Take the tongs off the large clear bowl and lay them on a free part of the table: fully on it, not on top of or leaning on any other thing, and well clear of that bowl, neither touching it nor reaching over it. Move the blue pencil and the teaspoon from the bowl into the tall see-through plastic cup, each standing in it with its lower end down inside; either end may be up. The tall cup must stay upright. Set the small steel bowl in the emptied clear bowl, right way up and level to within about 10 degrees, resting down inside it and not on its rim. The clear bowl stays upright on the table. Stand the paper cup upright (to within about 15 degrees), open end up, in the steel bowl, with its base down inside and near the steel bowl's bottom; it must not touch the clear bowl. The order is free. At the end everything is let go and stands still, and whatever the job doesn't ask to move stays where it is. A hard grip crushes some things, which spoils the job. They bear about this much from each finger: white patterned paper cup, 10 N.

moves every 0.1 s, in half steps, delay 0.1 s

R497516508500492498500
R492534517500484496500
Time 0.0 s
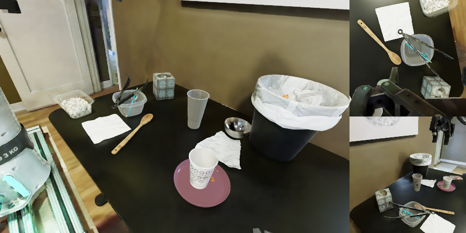C533 R453501414478596515455477586089e396433308

R486570536499468492489
R482600550501456488489
R477632565500444484482
R474652573498434480492
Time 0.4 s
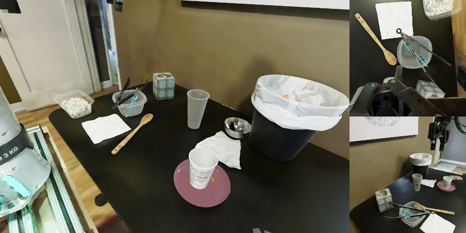C533 R450510419479597512442478579078e399433311

R473660578498428480484
R473664580498426480491
R475662581500426480482
R475660581500424480486
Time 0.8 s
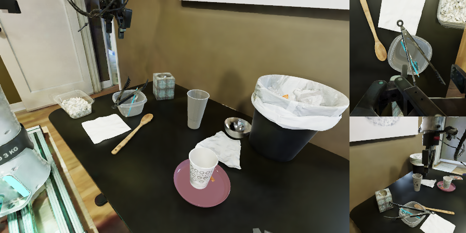C533 R446530429484599506420484558065e405431321

R475656581500426482483
R475650581500428482488
R478630575500436486492
R484612572501444488500
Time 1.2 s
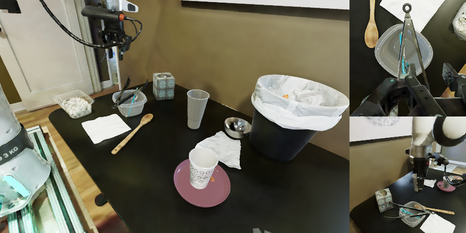C533 R440557441494600500402494521044e415434339

R491582559501456492492
R496558551501466492492
R500530536504480496494
R503510526504488496500
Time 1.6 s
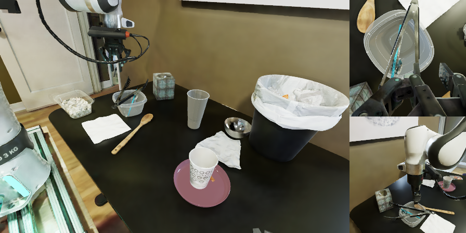C533 R438570447499600499400499501035e421438350

R504498518504492498500
R505494511502494498500
R503494510
R503496510
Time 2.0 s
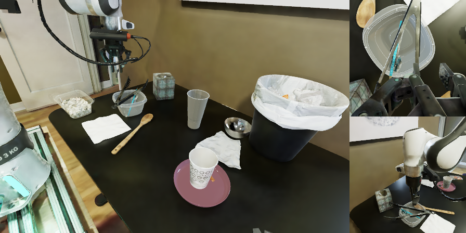C533 R438571449499600499400499498035e422439352

R503498508
R500500504
hold
hold
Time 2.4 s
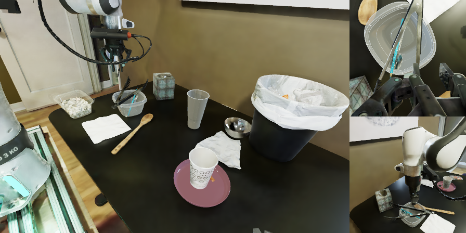C533 R438571450500600500400500496035e422440352

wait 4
R502516502
R502534504
R503566506500504500500
R505592509
R507606509500508500500
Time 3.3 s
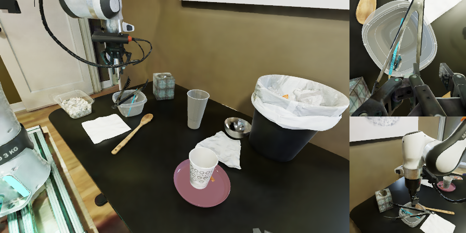C533 R438574450500600500400500495035e424441354

R507610509500508500500
R505598509500508500500
R505586509502506500500
R505568509502506498500
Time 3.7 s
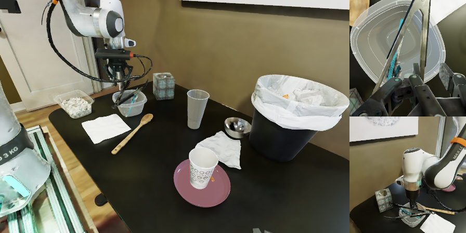C533 R438591451499600500400499496035e429447363

R507556507502506498500
R507542505500506498500
R507532505
R506518503
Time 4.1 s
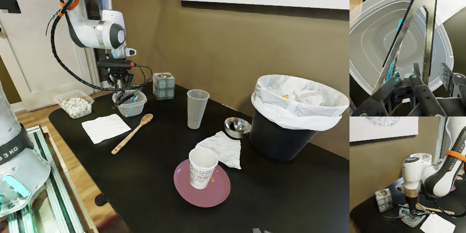C533 R438600451499600500400499496035e431452369

R506508503502506498500
R506502501502506498500
R506500501502506498500
R506500499
